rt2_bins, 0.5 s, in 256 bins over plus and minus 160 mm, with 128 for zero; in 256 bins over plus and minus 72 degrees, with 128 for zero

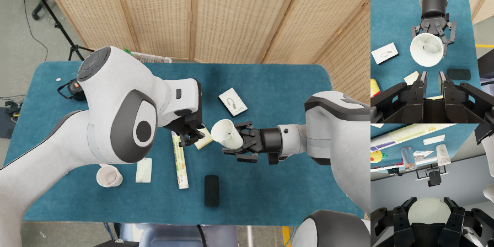R 437 -147 217, -8 98 -19, -97 -3 23, 46. L 434 -56 324, 3 -52 -85, -100 -8 1, 20. Camera 232 -36 865, 37 3 -93, 8 -100 0

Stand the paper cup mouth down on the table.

0 111 109 121 99 211 90 117 96 225 90 156 130 128 196
